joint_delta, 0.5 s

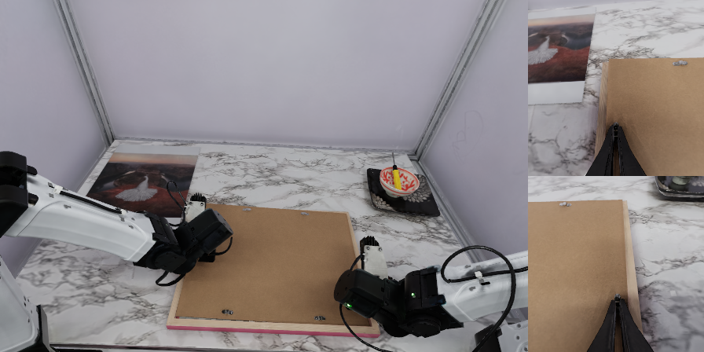R joints 72 82 27 -14 43 65, 189 -210 33, 74 2 -67, -2 -100 -5, 7. L joints -57 97 45 -10 -39 -46, 277 164 50, 74 3 -67, 0 -100 -5, 7. Camera -167 24 640, 76 -2 -65, 1 -100 4

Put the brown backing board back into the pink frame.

R505495498490497495493 L492486493490511495493
